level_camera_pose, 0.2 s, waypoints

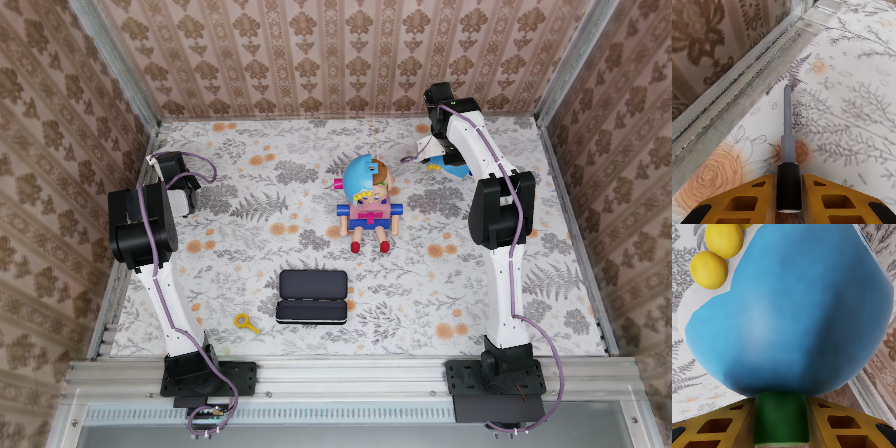R 299 847 684, 45 84 31, -8 -30 95, 24. L -472 930 673, -46 57 68, 82 0 57, 11. Camera 958, -2 87 49, 100 3 0
R575712421545584531492470595024 L382732418454557568582500557011

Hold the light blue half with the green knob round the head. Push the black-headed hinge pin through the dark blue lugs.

R574704418538587531491470595000 L392724412459552575584489554000
